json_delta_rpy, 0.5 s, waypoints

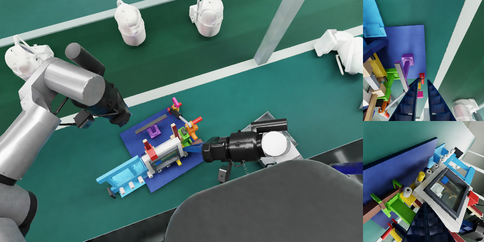R 310 -50 95, 33 82 -47, -31 57 76, 0. L 466 86 166, 5 -22 -97, 98 18 1, 16. Camera 144 23 878, 31 -11 -94, -33 -95 0

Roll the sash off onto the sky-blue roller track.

{"right": {"position": {"x": -11.5, "y": 46.0, "z": -0.4}, "rotation": {"roll": 0.0, "pitch": 0.1, "yaw": 0.4}}, "left": {"position": {"x": -0.1, "y": 0.0, "z": 0.1}, "rotation": {"roll": -0.1, "pitch": 0.0, "yaw": 0.0}, "grip": 0.15}}
